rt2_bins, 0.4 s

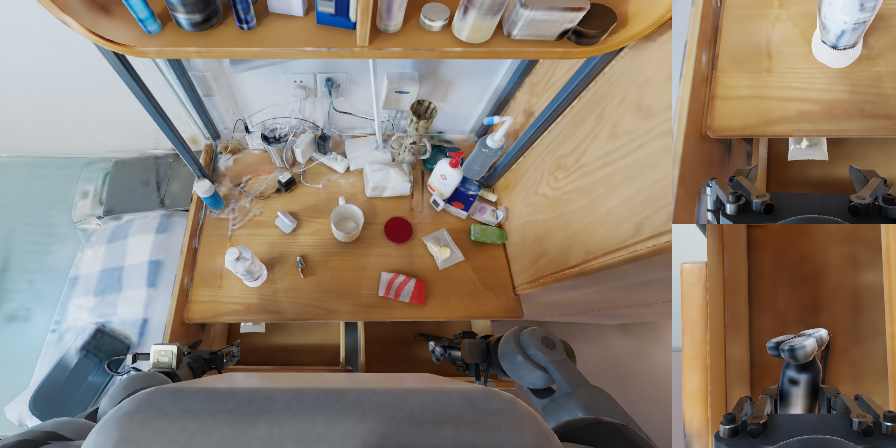R 111 -305 -28, 0 10 -100, 100 -1 -1, 37. L 130 258 73, 37 0 -93, 1 -100 0, 89. Camera 113 -7 834, 38 0 -93, 1 -100 0

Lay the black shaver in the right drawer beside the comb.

0 129 122 82 95 127 129 255 128 128 128 128 128 128 0
